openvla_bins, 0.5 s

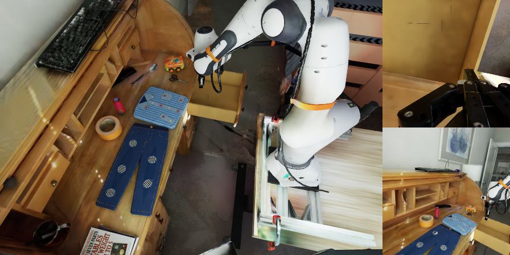R 54 -229 1226, -1 54 84, -3 84 -54, 1. Camera 1109, 0 -53 -85

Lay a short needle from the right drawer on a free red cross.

81 151 115 128 128 128 0
